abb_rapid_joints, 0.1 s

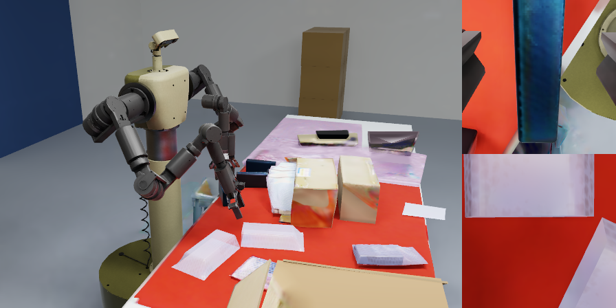R joints -50 68 61 -111 34 112 27, 471 -258 114, 36 8 -93, 23 -97 1, 78. L joints -129 -114 165 -93 -37 121 -34, 292 32 118, 0 0 -100, -88 -48 -1, 57. Camera 949 -1675 896, -32 88 -34, 94 34 0
T_ROB_R: MoveAbsJ [-50.5,68.1,61.1,-111.3,34.2,112.0,26.7], vmax, fine, tool0;
T_ROB_R: g_MoveTo 77.6;
T_ROB_L: MoveAbsJ [-128.9,-114.4,165.1,-92.6,-37.2,120.6,-33.7], vmax, fine, tool0;
T_ROB_L: g_MoveTo 56.9;

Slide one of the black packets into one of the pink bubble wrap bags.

T_ROB_R: MoveAbsJ [-50.5,68.2,61.2,-111.5,34.0,111.9,27.0], vmax, fine, tool0;
T_ROB_L: MoveAbsJ [-127.9,-113.4,165.0,-94.0,-36.9,120.6,-33.8], vmax, fine, tool0;
T_ROB_L: g_MoveTo 59.5;
